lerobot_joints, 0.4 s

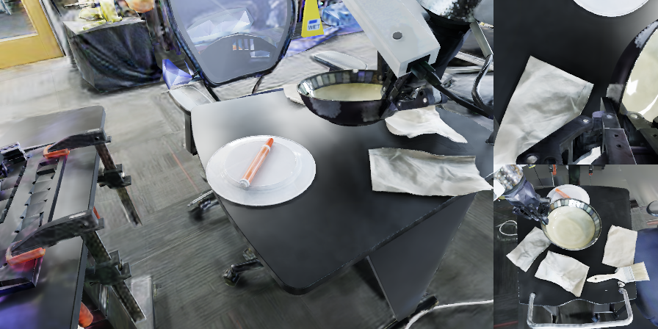R joints -10 39 -2 -99 29 131 -30, 647 -70 106, 0 34 -94, 5 94 34, 7. Camera 335 -415 350, 19 76 -63, 95 -30 -7
{"j1.pos": -9.8, "j2.pos": 39.0, "j3.pos": -2.4, "j4.pos": -98.6, "j5.pos": 28.6, "j6.pos": 130.8, "j7.pos": -29.9, "grip.pos": 8}

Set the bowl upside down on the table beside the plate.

{"j1.pos": 4.5, "j2.pos": 32.2, "j3.pos": -10.9, "j4.pos": -103.8, "j5.pos": 11.5, "j6.pos": 135.3, "j7.pos": -15.0, "grip.pos": 0}
